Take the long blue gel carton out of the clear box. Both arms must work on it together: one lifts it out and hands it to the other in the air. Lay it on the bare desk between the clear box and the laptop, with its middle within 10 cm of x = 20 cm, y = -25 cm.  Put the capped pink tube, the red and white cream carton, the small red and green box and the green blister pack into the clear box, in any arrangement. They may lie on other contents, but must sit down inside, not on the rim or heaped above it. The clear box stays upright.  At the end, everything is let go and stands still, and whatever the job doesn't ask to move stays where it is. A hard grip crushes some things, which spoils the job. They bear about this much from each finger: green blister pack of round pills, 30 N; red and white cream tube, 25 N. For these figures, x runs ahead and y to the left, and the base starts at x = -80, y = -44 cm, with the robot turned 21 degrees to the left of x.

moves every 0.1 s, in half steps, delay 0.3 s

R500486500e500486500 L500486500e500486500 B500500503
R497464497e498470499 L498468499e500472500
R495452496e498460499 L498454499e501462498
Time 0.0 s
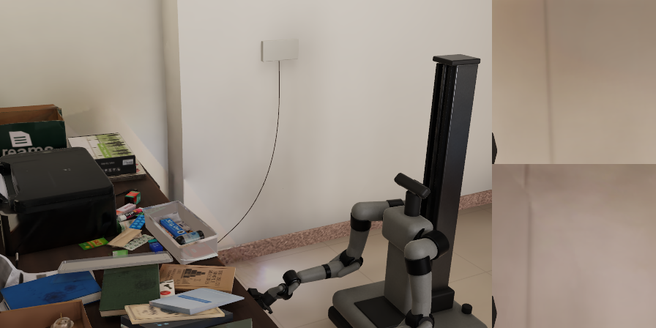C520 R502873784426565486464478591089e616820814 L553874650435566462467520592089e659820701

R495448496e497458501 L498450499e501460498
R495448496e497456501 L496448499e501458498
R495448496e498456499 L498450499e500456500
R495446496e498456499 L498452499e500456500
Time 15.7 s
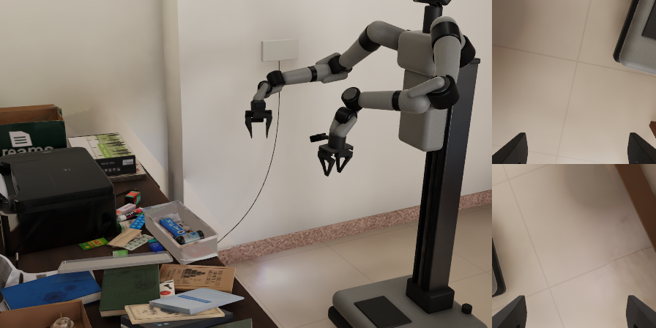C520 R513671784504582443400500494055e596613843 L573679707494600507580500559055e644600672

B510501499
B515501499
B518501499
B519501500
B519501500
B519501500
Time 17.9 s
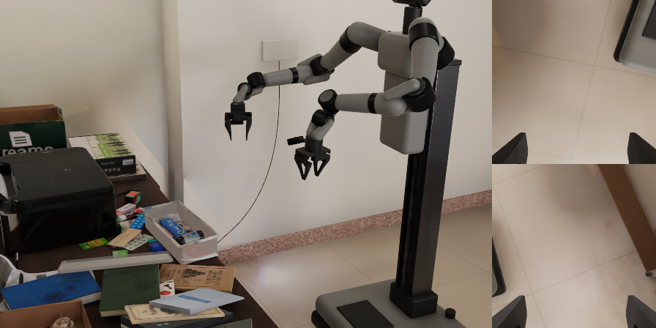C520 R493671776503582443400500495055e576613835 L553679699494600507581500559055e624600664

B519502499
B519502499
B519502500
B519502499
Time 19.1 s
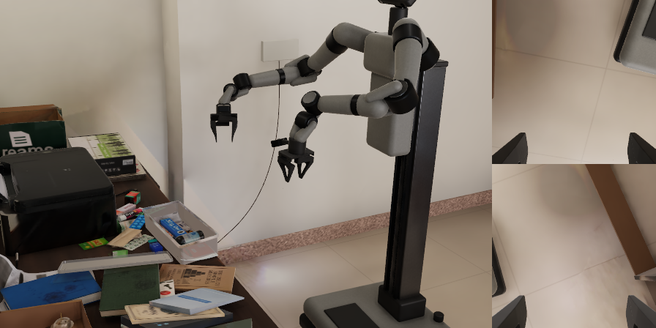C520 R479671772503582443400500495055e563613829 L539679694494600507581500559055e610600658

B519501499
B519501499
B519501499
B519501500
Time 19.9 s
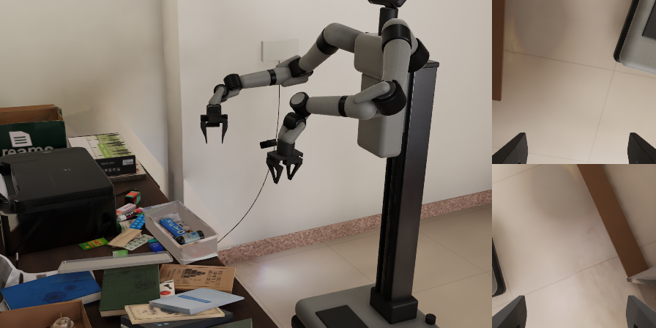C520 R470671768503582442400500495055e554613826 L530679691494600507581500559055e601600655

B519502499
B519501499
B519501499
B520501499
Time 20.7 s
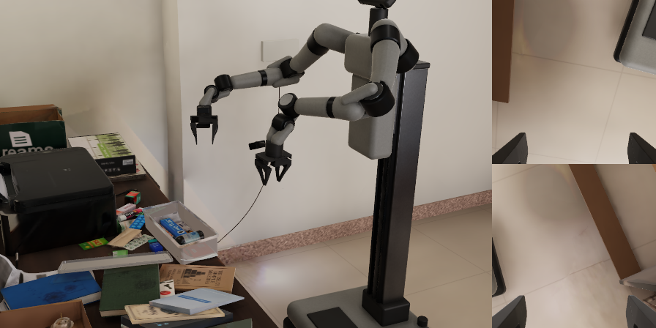C520 R461671765503582442400500496055e545613822 L520679687494600507581500558055e591600651

B519502499
B519501499
B519501499
B519501499
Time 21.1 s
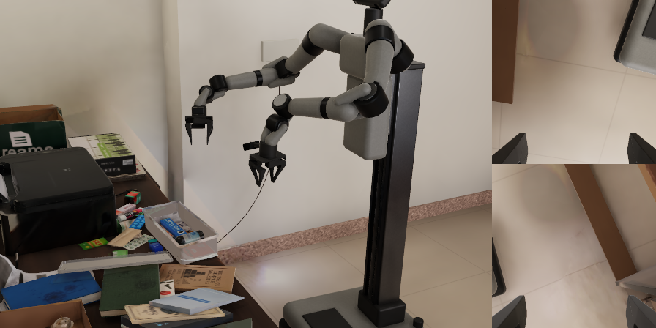C520 R456671763503582442400500496055e541613820 L516679685494600507581500558055e587600649

B519501499
B519501499
B519501499
B519501499
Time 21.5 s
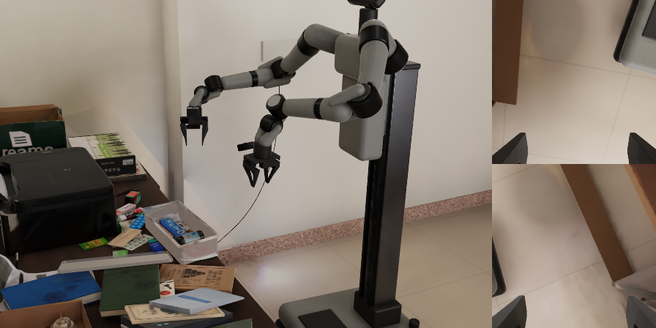C520 R452671762503582442400500496055e536613819 L511679684494600507581500558055e582600648

B519501499
B519502499
B519502499
B519502500
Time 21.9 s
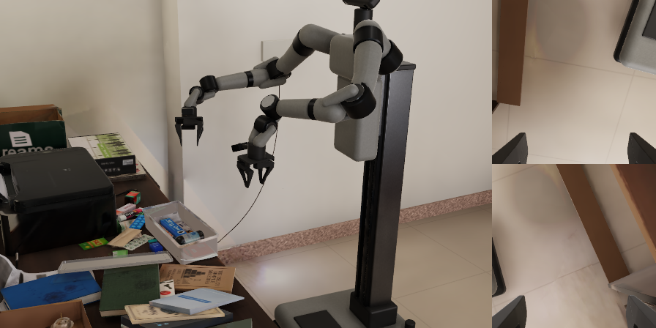C520 R447671760503582442400500496055e532613817 L506679682494600507581500558055e577600646

B519501500
B519501499
B519501499
B520501499
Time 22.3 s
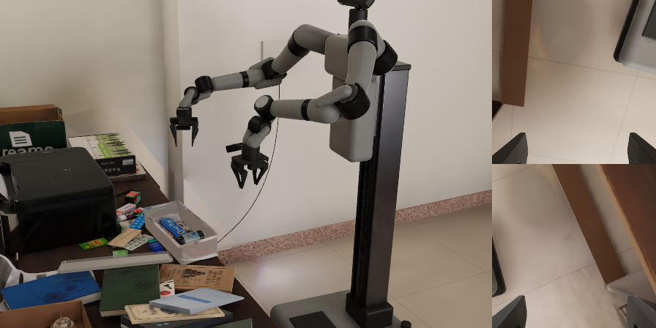C520 R443671759503582442400500496055e528613816 L502679681494600507581500558055e573600644

B520501499
B520501499
B519501499
B519501499
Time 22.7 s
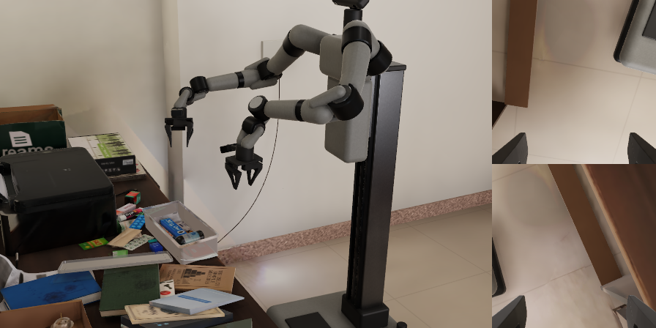C520 R438671757502582442400500496055e523613814 L497679679494600507582500558055e568600642

B519501499
B519502499
B519502499
B519502499
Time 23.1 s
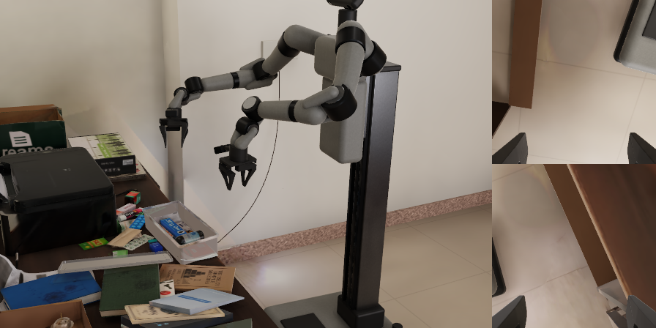C520 R434671755502582442400500496055e518613812 L492679677494600507582500558055e563600640

B519501499
B519501499
B519501499
B519501500
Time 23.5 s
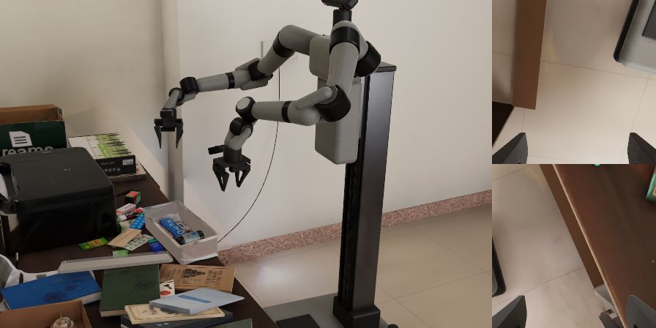C520 R430671754502582442400500496055e514613810 L488679675494600507582500558055e559600639

B519501499
B519501499
B519501499
B519501499
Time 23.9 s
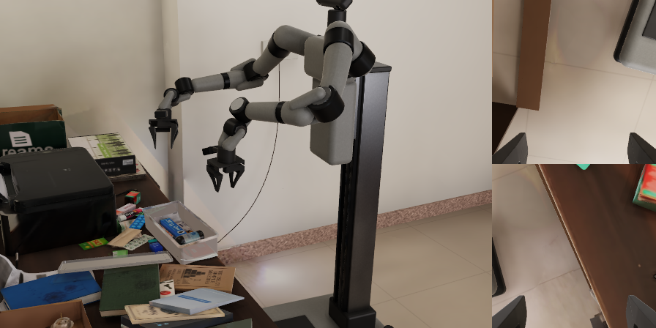C520 R425671752502582442400500497055e509613808 L483679674495600507582500558055e554600637

B519501499
B519501499
B519501499
B520501499
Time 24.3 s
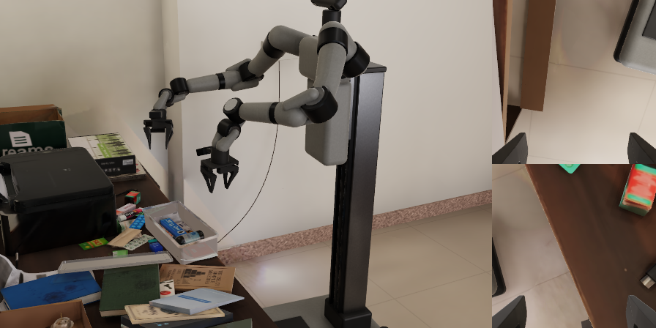C520 R420671751502582442400500497055e505613807 L478679672495600507582500557055e549600635

B520501499
B520501500
B519501499
B519501499
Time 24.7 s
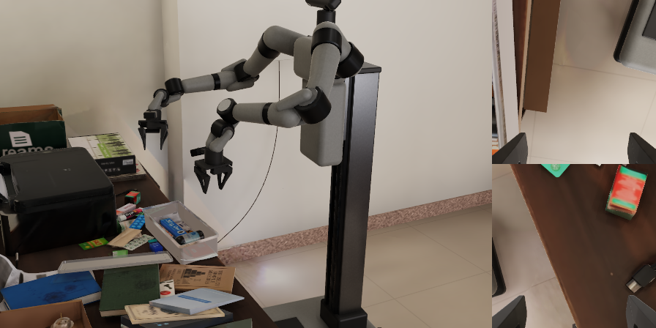C520 R415671749502582442400500497055e500613805 L474679670495600507582500557055e544600633

B519501499
B519501499
B519501499
B519501499
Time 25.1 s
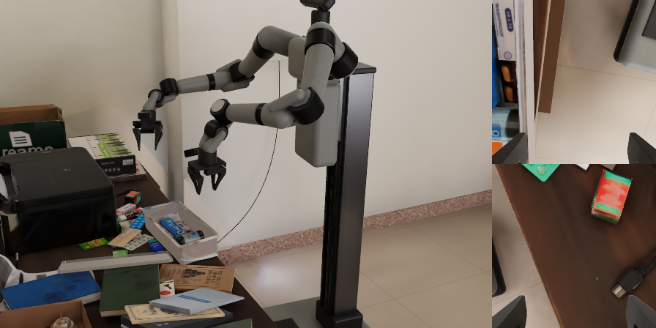C520 R411671747502582442400500497055e496613803 L469679669495600507582500557055e539600632

B519501499
B519501499
B519501499
B519501500
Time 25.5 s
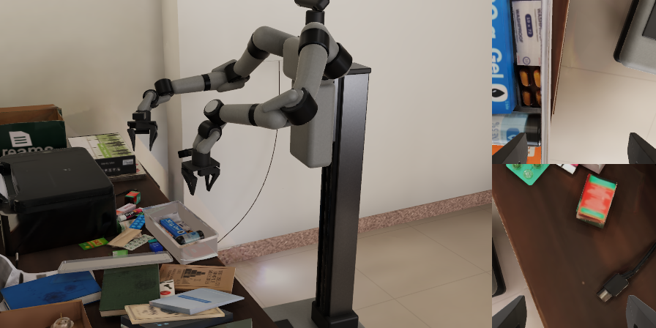C520 R406671746502582442400500497055e491613802 L464679667495600507582500557055e535600630

B519501499
B519501499
B519501499
B519501499
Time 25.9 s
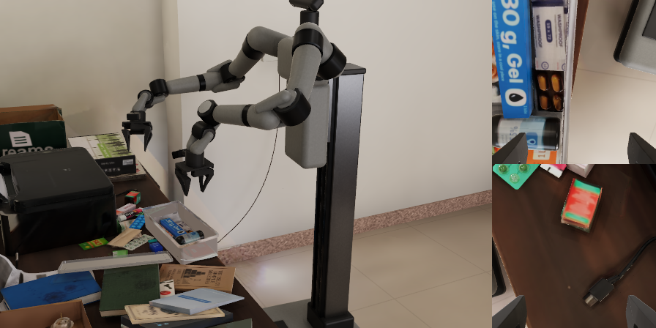C520 R402671745502582442400500497055e487613800 L460679666495600507582500557055e531600628

B519501499
B520501499
B520501499
B520501499
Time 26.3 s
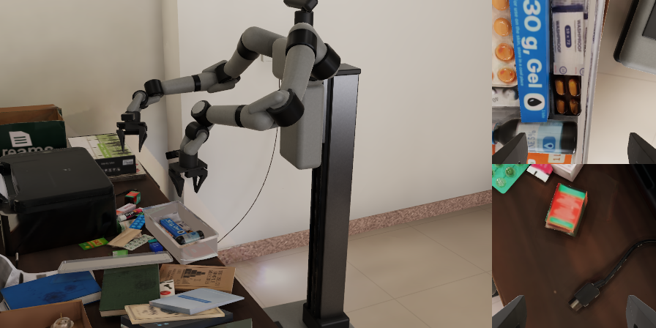C520 R397671743502582442400500497055e482613799 L455679664495600507582500557055e525600627

B519501499
B514501500
B509501500
hold
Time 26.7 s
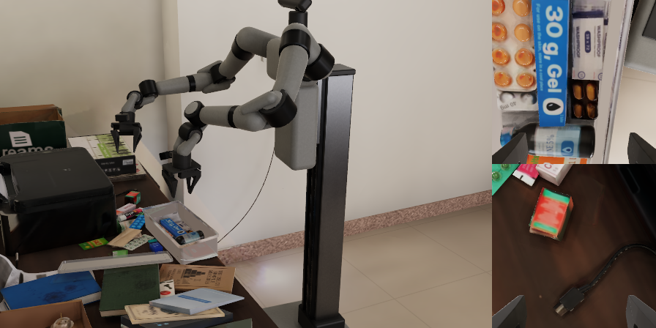C520 R392671741502582442400500498055e478613797 L450679662495600507582500557055e521600625

hold
hold
hold
L500514494
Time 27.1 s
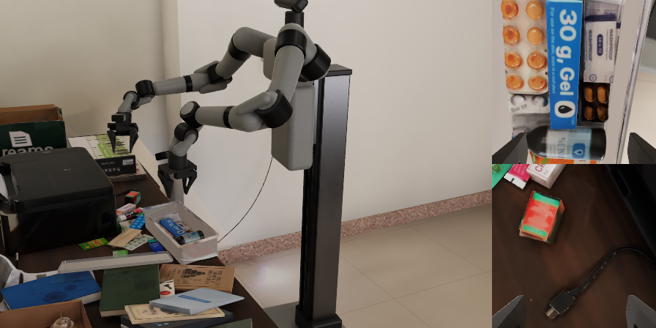C520 R390671740502582442400500498055e475613796 L448679661495600507582500557055e518600624

L500532489499502497500
L502556482
L506570483497504497500
L510568484498504495500
L506566489
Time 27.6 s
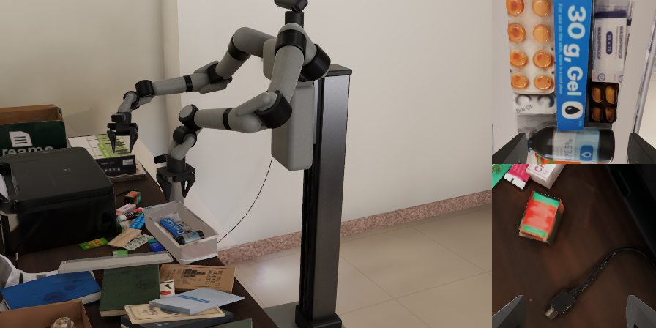C520 R390671740502582442400500498055e475613796 L446682659495600506583501556055e518601624

L501566492
L503564499
L501556503
L496538505
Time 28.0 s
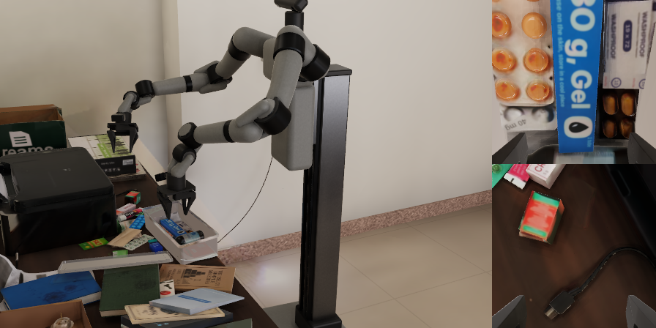C520 R390671740502582442400500498055e475613796 L447694656497600505584500555055e517606626

L498528506
L499514502499500502495
L497504501499500502495
L497498501500500500490
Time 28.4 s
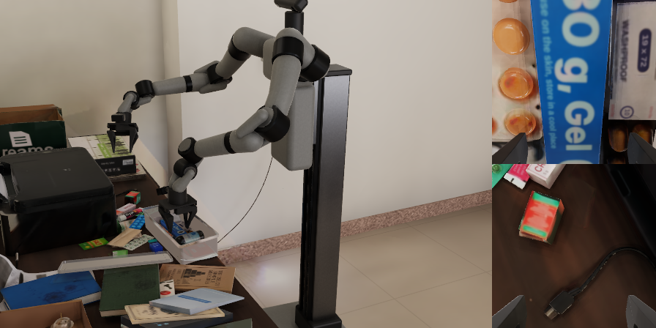C520 R390671740502582442400500498055e475613796 L448706656498600505584499554055e517612629

L498500499500500500490
L500500500500500500490
L500500500500500500490
L500498500500500500490
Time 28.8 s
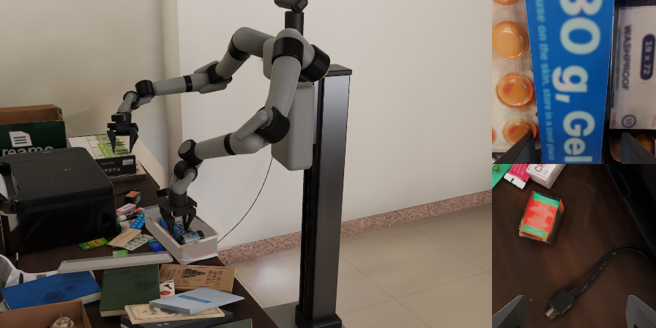C520 R390671740502582442400500498055e475613796 L448707656498600505584499554044e517613630

L500498500500500500490
L500498500500500500490
L500498500500500500490
L500498500500500500490
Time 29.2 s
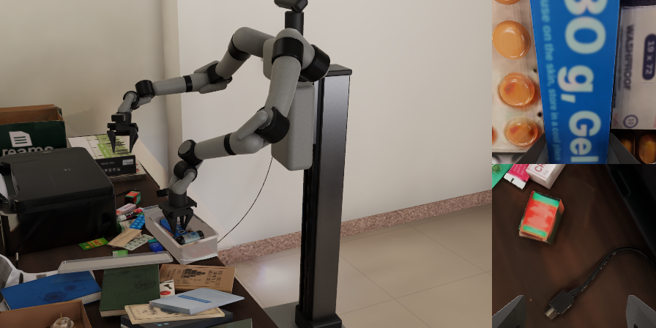C520 R390671740502582442400500498055e475613796 L448707656498600505584499554029e517613630

L500498500500500500495
L500498500500500500495
L500480500500500500495
L500460500500500500505
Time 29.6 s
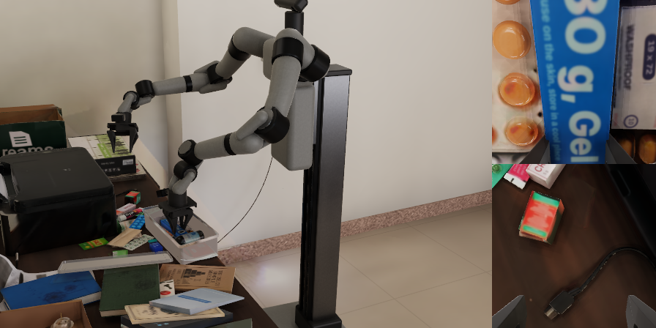C520 R390671740502582442400500498055e475613796 L448707656498600505584499554027e517613630

L501436498
L501424490
L505428491
R506496494493498495500 L502442501510498501500
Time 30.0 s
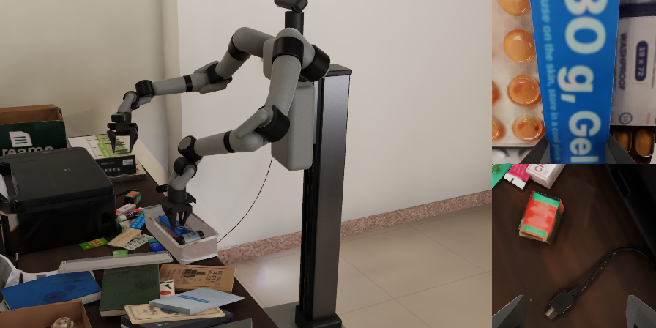C520 R390671740502582442400500498055e475613796 L447703657496600505584500554027e517611629

R512494489487498494500 L499452510522498503500
R527494478477500486500 L495468513532498505500
R535490472472500484500 L500484517535498504500
R548500466467498478500 L505494523537496502500
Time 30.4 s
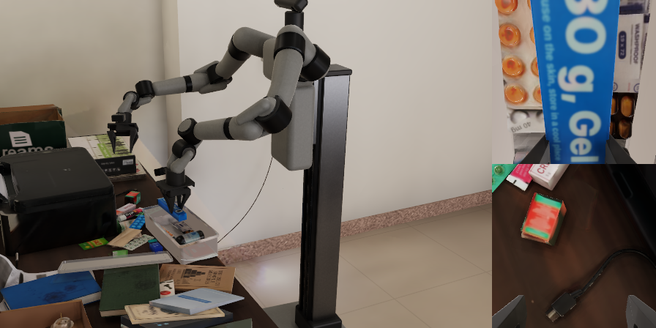C520 R390671740503580441400501497055e476613796 L446689658494599510584499554027e518605625

R550500465467498478500 L502492526537496502500
R544494465467498480500 L498488525537498504500
R543492468467498480500 L497488527539498505500
R543492466465498479500 L500490525539498503500
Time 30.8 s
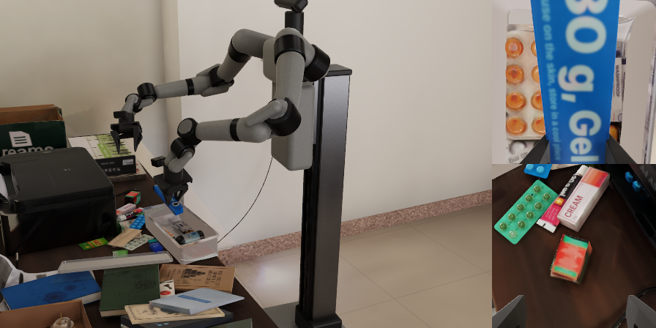C520 R396669734511566426401512496055e478616796 L443685662489593534583490555027e524606622

R545496469467500480500 L500492525537498502500
R545496469467500480500e517518500 L499492521537498504500
R545496469467498478500e515516499 L497490522539498505500
R542494470467498480500 L498490523537498502500
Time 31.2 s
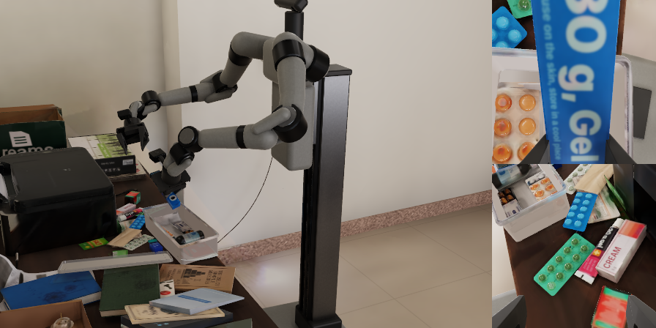C520 R404667728519545413403524491055e481622795 L440681668484580558584481551027e529610621

R539492473467500480500 L495490526537498502500
R544496471467500478500 L493486533540498506500
R545494469467500478500 L490482535540498507500
R538492464474500484500 L493486532539498505500
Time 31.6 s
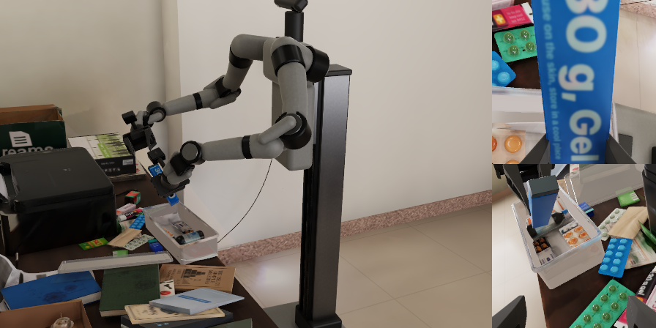C520 R412665721524521405407534484055e484626794 L439679672479563575584472547027e532616622

R530492462481498489500e509510493 L492486529534498505500
R519492469487498494500e499500496 L494488523526500505500
R510496476 L494486523528500504500
R498494482 L490482522532500505500
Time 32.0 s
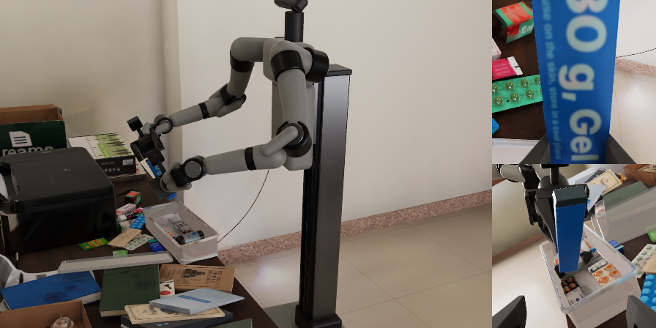C520 R420664715525499403412542477055e488632792 L437676677475540588585465540027e533622625

R500494483 L495488521524500504500
R501494490 L497490522520500503500
R500496494 L495486515520500503500
R499498497 L493486514522498503500
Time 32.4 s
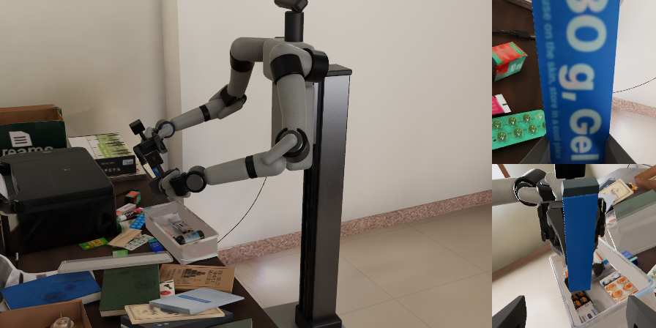C520 R422664711526495403413543475055e488633792 L435674681473523594586461534027e532628629

L495488515520498505500
Re494488506 L497490516520500505500
Re492488506 L497488514518500502500
R496496501 L497490509512500502500
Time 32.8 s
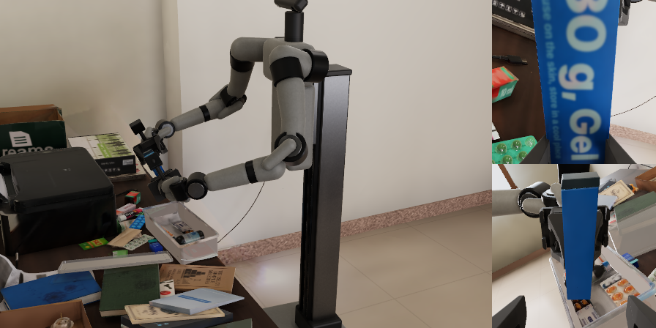C520 R422664710526495404413543474055e488633791 L434673683472512595586459530027e531631632

R494500506 L498492506
L499496502
L501496503
L501496503
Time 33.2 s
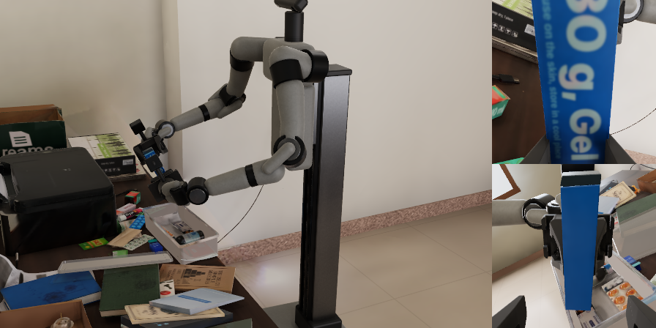C520 R423663709526494404413542474055e488632792 L433672686471501596587458526027e531634636

L502496501
hold
hold
hold
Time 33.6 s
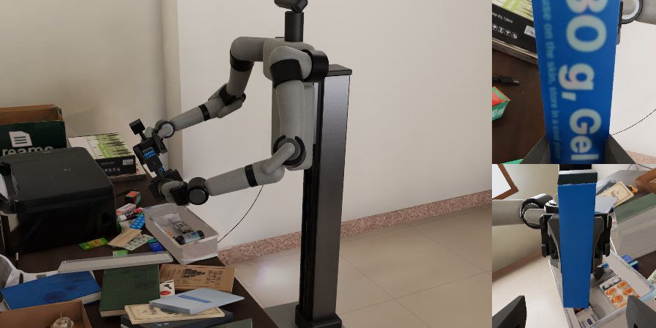C520 R422663709526495404413542474055e488632792 L433672686472501596587458526027e531634636

R505498479
R510496459
R517494438
R521488427
R520490431
R515494450500500500500
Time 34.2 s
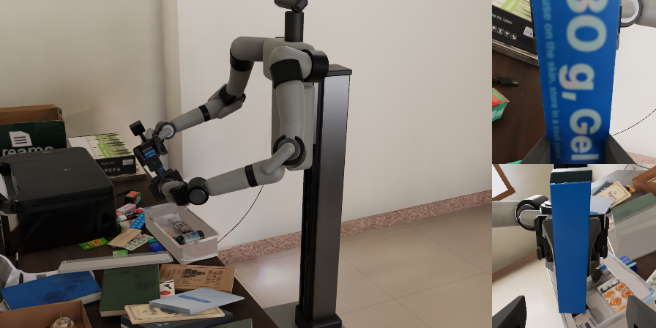C520 R423664705524495403413543476055e487632791 L433671686472500596587458526027e531634636

R511494462
R512496464
R514496465
R510494470
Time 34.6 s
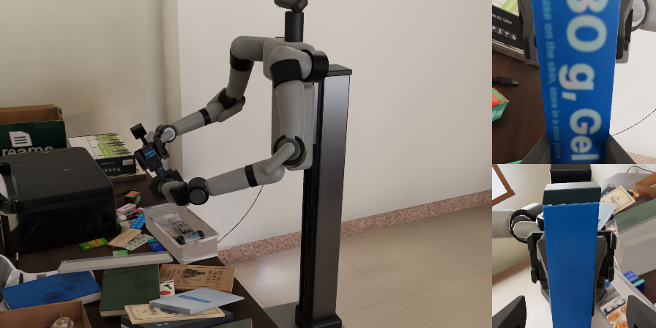C520 R426663694524494403413543476055e487634787 L433671686472500596587458526027e531634636

R506494477
R507496481
R508496482
R508496482
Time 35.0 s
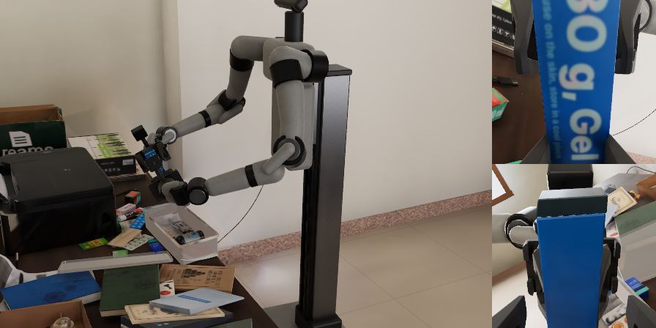C520 R427663688524494403413543476055e487636785 L433671686472500596587458526027e531634636

R507496479
R506496483
R503496491500498500495
R503498497501498498495
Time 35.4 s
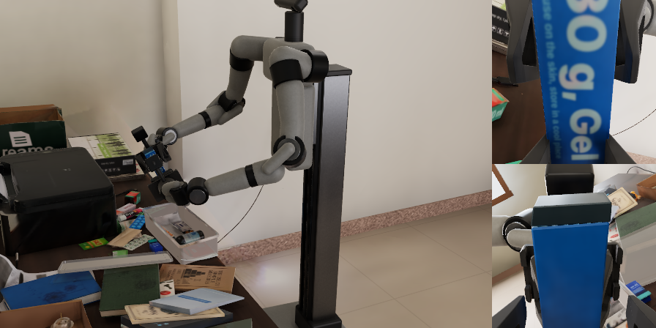C520 R428663685524494403413543476055e487636784 L433671686472500596587458526027e531634636

R503498497502498501490
R505498498500498500490
R503498497500500500490
R503498497500500500490
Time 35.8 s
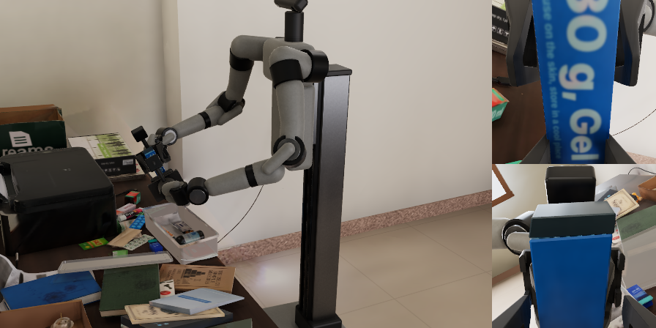C520 R428662684524494403413543476049e487636783 L433671686472500596587458526027e531634636

R503498499500500500490
R501498498500500500490
R500500500500500500490
R500500500500500500490
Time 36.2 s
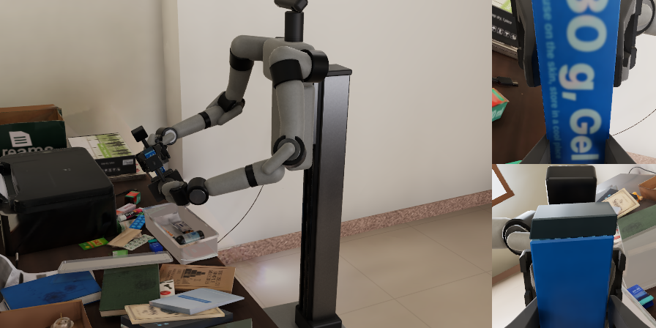C520 R429662684525494403413543475033e487636783 L433671686472500596587458526027e531634636

R501500498500500500490
R500498500500500500495
R500498500500500500495
R500500500500500500495
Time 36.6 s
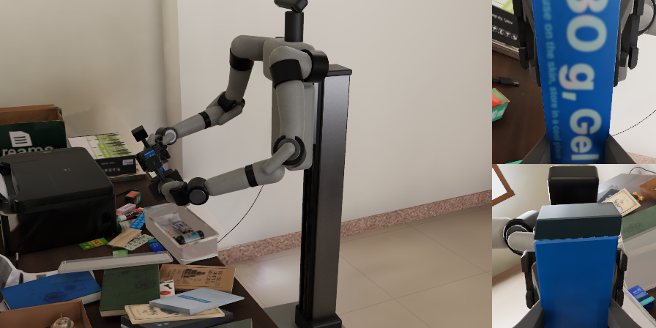C520 R429662684525494403413542475029e487636783 L433671686471500596587458526027e531634636

R500500500500500500505
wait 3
L499498502500500500524
L500498500500500500524
L498500499500500500515
